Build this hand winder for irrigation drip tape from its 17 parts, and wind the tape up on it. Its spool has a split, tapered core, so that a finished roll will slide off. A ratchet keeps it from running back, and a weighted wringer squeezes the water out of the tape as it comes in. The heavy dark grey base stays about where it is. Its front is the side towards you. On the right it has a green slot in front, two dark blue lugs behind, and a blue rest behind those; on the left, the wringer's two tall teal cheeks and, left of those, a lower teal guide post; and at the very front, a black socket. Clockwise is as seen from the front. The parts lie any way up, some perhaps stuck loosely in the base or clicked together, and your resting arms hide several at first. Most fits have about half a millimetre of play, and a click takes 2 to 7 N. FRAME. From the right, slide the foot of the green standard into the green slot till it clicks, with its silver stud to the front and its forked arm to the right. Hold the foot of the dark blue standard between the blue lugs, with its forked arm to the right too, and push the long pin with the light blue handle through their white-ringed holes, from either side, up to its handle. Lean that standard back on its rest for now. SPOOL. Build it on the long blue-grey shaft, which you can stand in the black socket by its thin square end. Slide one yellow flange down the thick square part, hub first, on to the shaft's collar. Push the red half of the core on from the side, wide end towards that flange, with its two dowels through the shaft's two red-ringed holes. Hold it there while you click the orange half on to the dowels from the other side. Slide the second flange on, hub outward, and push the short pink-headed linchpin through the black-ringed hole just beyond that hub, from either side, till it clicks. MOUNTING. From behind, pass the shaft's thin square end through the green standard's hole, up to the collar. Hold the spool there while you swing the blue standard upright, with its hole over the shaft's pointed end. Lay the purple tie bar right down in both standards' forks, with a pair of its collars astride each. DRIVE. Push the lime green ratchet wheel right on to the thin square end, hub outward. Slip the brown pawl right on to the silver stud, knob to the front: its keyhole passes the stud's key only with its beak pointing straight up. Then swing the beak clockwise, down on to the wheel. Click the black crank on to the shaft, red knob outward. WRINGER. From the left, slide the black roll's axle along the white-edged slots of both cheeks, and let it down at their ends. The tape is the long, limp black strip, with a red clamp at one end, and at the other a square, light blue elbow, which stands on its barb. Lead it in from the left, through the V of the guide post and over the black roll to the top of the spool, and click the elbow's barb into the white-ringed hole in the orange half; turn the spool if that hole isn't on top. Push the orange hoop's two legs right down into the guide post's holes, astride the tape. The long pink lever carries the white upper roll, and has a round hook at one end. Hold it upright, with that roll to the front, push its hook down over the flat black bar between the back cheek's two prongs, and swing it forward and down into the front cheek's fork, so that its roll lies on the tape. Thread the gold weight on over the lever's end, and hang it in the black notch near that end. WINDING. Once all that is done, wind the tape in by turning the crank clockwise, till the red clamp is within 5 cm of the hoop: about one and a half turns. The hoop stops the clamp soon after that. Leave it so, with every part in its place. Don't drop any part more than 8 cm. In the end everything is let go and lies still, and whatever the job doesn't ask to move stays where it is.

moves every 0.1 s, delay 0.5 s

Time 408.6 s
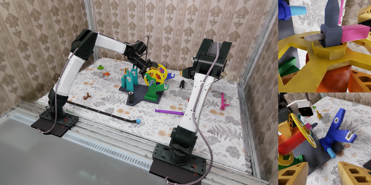C535 R564620458428533561569542559039 L529619457579549464550414492051

R496516523499498506500
R495517520499498506500
R494514513499498505500
R493512511499498505500
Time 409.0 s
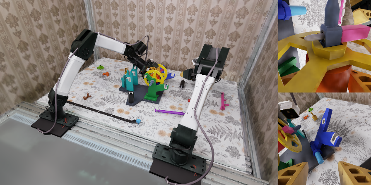C535 R567627467426530560566547558039 L529619457579549464550414492051

R492510510499498504500
R491511510499498504500
R490512510498498504500
R490513509498498504500
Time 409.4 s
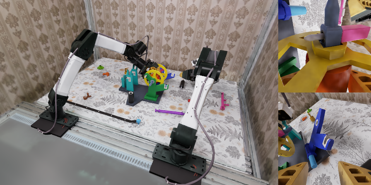C535 R567630473425529559564550558039 L529619457579549464550414492051

R490512509498498504500
R489511508498498504500
R490509507499498504500
R492508506499498503500
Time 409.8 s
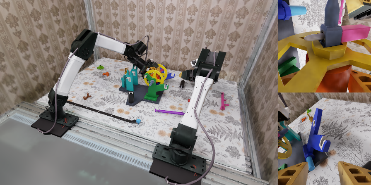C535 R567632475424528559564551557039 L529619457579549464550414492051

R493508504499498503500
R494509503499498503500
R494509503499498503500
R494509503499498503500
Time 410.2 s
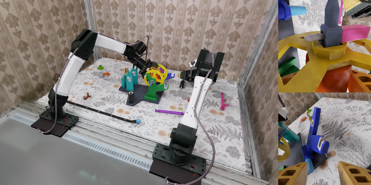C535 R565633476424528558563553557039 L529619457579549464550414492051

R494507502499498503500
R496503501
R498499501
R500497501
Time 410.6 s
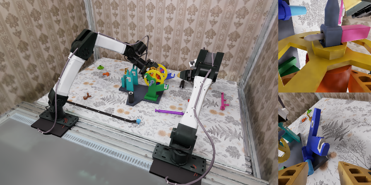C535 R565633477423528558562554557039 L529619457579549464550414492051

hold
hold
hold
hold
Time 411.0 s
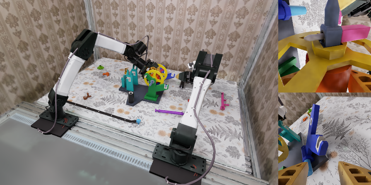C535 R563636477422526556560556557039 L529619457579549464550414492051

R499500502500501499500
R497499504501501498500
R496499505
R494501505
R493503504
R494505502
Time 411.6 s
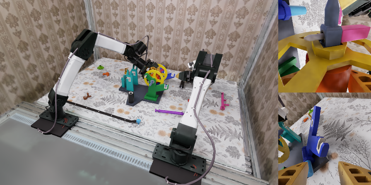C535 R563635477421526556560556558039 L529619457579549464550414492051

R494506502
R493507502
R494506503
R494506503
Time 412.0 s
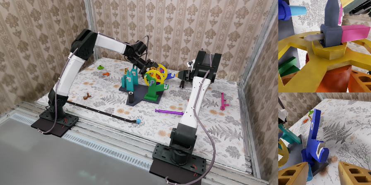C535 R562634479421525557560555559039 L529619457579549464550414492051

R494505504499501497500
R496506503499502497500
R496507504498502497500
R496508504498502497500
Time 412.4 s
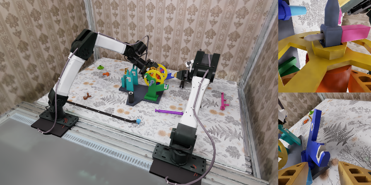C535 R559635480421524556559555559039 L529619457579549464550414492051

R496508503498502497500
R496509504499502497500
R495510505499503498500
R496511504499503498500
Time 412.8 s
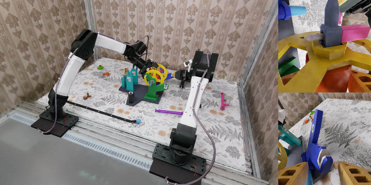C535 R557635481420524556558555560039 L529619457579549464550414492051

R495512503498502498500
R494509503498502498500
R495509503498502498500
R497509502498502498500
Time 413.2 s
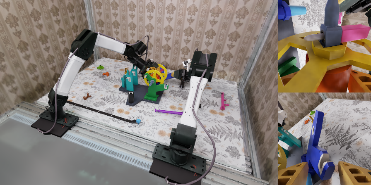C535 R555635482420524555558555560039 L529619457579549464550414492051

R499510501498502497500
R501511500498503497500
R502511500498503497500
R502511500498503497500
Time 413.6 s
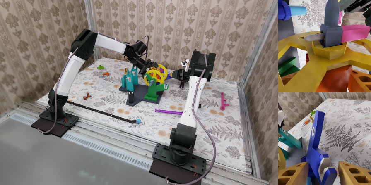C535 R553635483420523555557556560039 L529619457579549464550414492051

R502510499498502497500
R501509499498502498500
R501506499
R500504499
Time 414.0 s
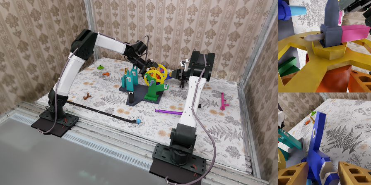C535 R552635484420523555557556560039 L529619457579549464550414492051

hold
hold
R500498501
R500498501
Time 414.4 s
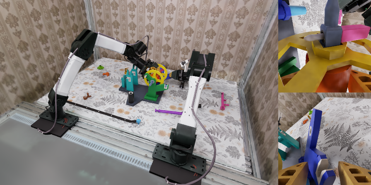C535 R553637484421526556559556558039 L529619457579549464550414492051

R500498501
R500498501
R500498501
R500498501
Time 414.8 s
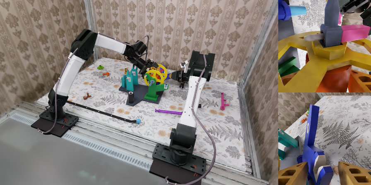C535 R553638483422527556560556557039 L529619457579549464550414492051

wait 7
R500498500
hold
hold
hold
R499496500501499500500
R498493500502499499500
R497491499503499499500
R497489498503499499500
R497487498504499498500
R497487497503499498500
R498487496505499498500
R498485495506499497500
R498485494508499497500
R498483494509500497500
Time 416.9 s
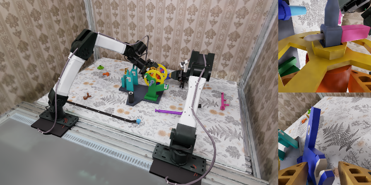C535 R552638484421526556560555558039 L529619457579549464550414492051

R498479494510500496500
R499475496511500496500
R499473497511500496500
R499473496511500496500
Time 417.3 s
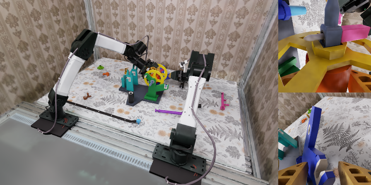C535 R552638484421526556560554559039 L529619457579549464550414492051

R498475495510500496500
R498475495510500496500
R498475495510500496500
R498476495510500496500
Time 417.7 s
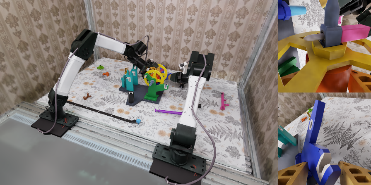C535 R552639483422525557561549562039 L529619457579549464550414492051

R498476495510500496500
R498476494510500496500
R498476494510500496500
R498477494510500496500
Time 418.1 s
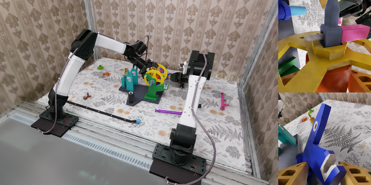C535 R551638482422523559562543565039 L529619457579549464550414492051

R498478494510500496500
R498478493510500496500
R498478493510500496500
R498478493510500497500
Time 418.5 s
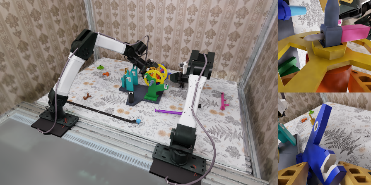C535 R551637482423521560563537568039 L529619457579549464550414492051

R498479493510500497500
R498479493510500497500
R498479493509500497500
R498478493509500497500
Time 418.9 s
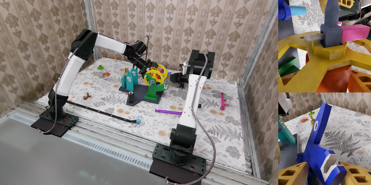C535 R551636481423519561564531570039 L529619457579549464550414492051

R498479492509500497500
R498479492509500497500
R498480492509500497500
R498481492508500497500
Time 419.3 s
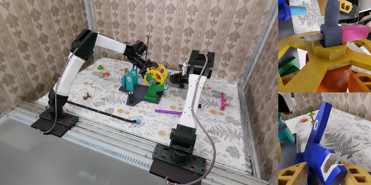C535 R551635480424517563565524572039 L529619457579549464550414492051

R498481492508500498500
R498482492508500498500
R498481492509500497500
R498481492509500497500
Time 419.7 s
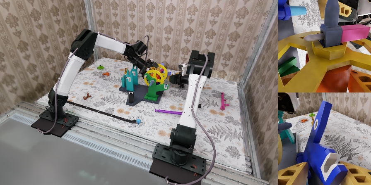C535 R550635479424515564565517574039 L529619457579549464550414492051

R498481492509501497500
R498481492509501497500
R498482492508501498500
R499482493507501498500
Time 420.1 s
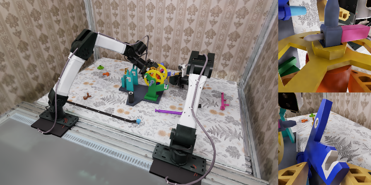C535 R550635478424512564566512575039 L529619457579549464550414492051

R499482494505501498500
R500483495504500499500
R500483496
R500483496
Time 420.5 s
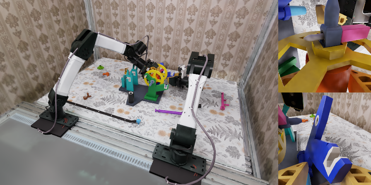C535 R549635477425510565566506575039 L529619457579549464550414492051

R500484496
R501484496
R501485497
R501488499
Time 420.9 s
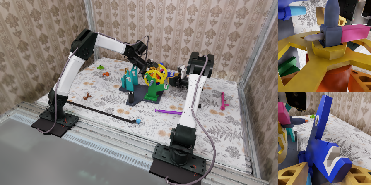C535 R549634477425509565566504575039 L529619457579549464550414492051

R502494499
R502501499
R502504499
R502503500
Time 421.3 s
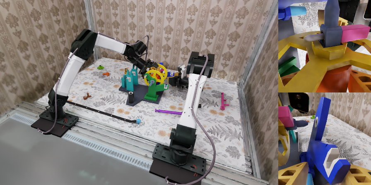C535 R549633476424508565565503576039 L529619457579549464550414492051

R501503500
R501503500
R500503500
R500503500
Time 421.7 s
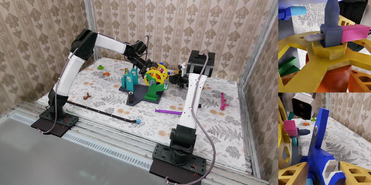C535 R548629476424507565565500576039 L529619457579549464550414492051

R500503500
R501502500
R501503500
R500503500
R500502500
R500502500
R501502500
R500502500
R500502500
R500502500 L500501500501499500490
L500501500503499500490
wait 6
L501502500
L501502500
L501502500
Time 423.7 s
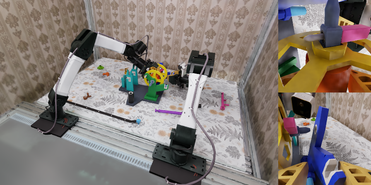C535 R548630476424507565565501576039 L528619457579550465550414491051

R501498500502501498500 L501502500
R501495500505502497500 L501502500
R502493500506503496500 L500502500
R501493499507502495500 L501502500
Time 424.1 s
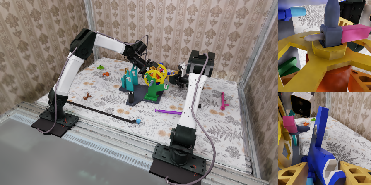C535 R548630476424507565565501576039 L528619457579550465550414491051

R501492499509501495500 L500502500
R500489499511500495500 L500502500
R500487499512500495500
R500487499512500495500
R500487499511500495500
R500488499511500495500
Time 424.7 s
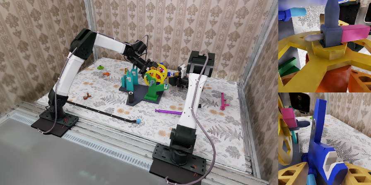C535 R548632475426509566567503574039 L528619457579550465550414491051

R500488500511500495500
R500488499511500495500
R500488499511500495500
R500489499511500495500
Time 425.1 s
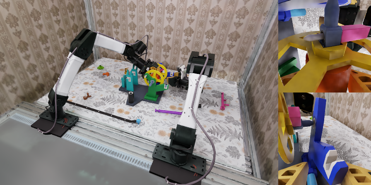C535 R548632474426507567567498574039 L528619457579550465550414491051

R500490499511500495500
R500490499511500495500
R500491499511500495500
R499491498511500495500
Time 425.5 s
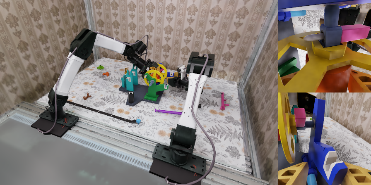C535 R548631473426506567567494574039 L528619457579550465550414490051

R499492498511500495500
R499494498511500495500
R500494498510500495500
R500495498510500496500
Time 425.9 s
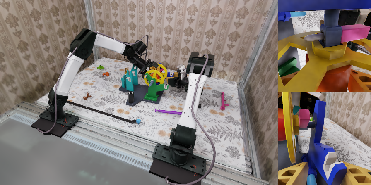C535 R548631473426504568567490574039 L528619457579550465550414490051

R499497498510499496500
R499497498510499496500
R499500497508499496500
R499503497507499497500
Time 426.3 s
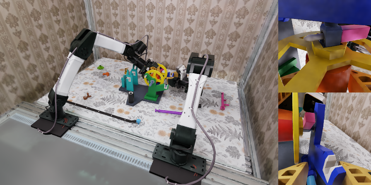C535 R548629472427502568567484573039 L528619457580550466550414490051

R498503496507499497500
R498503496508499496500
R498504496508499497500
R498504496508499497500
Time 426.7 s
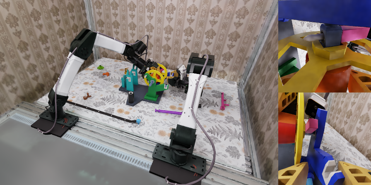C535 R548627472427500568566477571039 L528619457580550466550414490051

R498504495508499497500
R498505495506499497500
R498506495505499498500
R498506496504499498500
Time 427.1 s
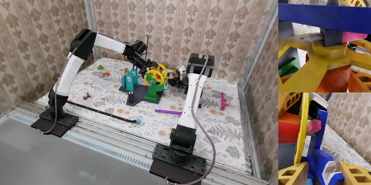C535 R547627471427498568566474570039 L528619457580550466550414490051

R498506496503499498500
R500500500500500500500
hold
hold
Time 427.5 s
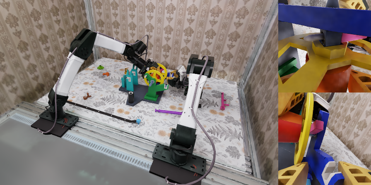C535 R547627471427496568566469569039 L529619456580550466550414490051

hold
L500502500499499501514
L500501500499499501506
hold
L498497511
L497497517502497498500
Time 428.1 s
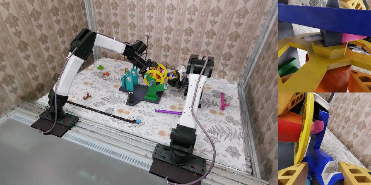C535 R547627471427496568566468568039 L529619456580550466550414490051

L498497515502498498500
L498497513502498498500
L499497510502498498500
L501497505
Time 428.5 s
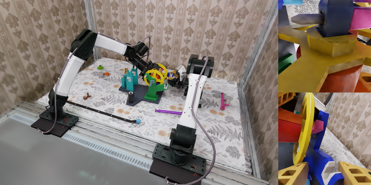C535 R548627471427496568566468568039 L530620452577551462551415491058

L502497504
L502497504
L502497503
L502498503
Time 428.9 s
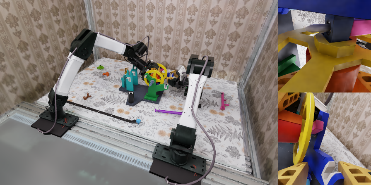C535 R548627471427496568566468568039 L529620454578551464551415492058

L502498502
L501499501
hold
hold
R504496497501499499500 L495489500
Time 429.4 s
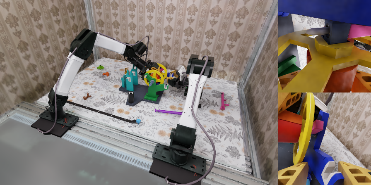C535 R548627471427496568566468568039 L529620455579550464551414491058

R508494495502498499500 L491480500500501500500
R509493494 L489476500
R513494490 L487474501
R514495488 L488472500
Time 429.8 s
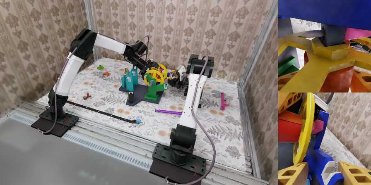C535 R548627471427496568566468568039 L529619455579550464550414491058

R514496487 L490471499
R509497491 L493475497501503499500
R507497493501500500500 L495480496500503499500
R507498494 L495485496499503499500
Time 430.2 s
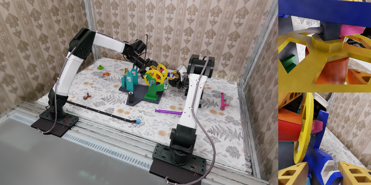C535 R549627470427496568566468568039 L527617456579550465551414492058

R509499494 L494489497499503500500
R511499494500502500500 L494489498
R512499495500503500500 L494488498
R510500495500503500500 L494489498
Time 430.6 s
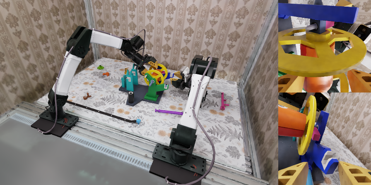C535 R553626467426496567564467569039 L525612458580550467551414491058

R507498498 L495492496498502500500
R505497499 L496493495498503500500
R504496500 L496494494498503500500
R504496500 L496494493498503500500
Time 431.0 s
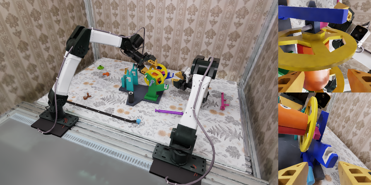C535 R554627466426496567564468570039 L524610459580551467551414490058

R504496501 L497493494498503500500
R504496501 L497493494498503500500
R504496501 L497494495
R503496500 L498496496
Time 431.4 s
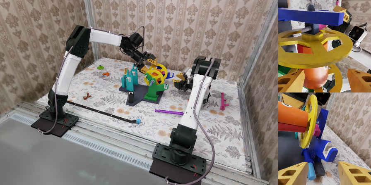C535 R556628465426496567565469570039 L524609460580551467551414490058

R501496500 L498499497
R501496501
R500496501
R500496501
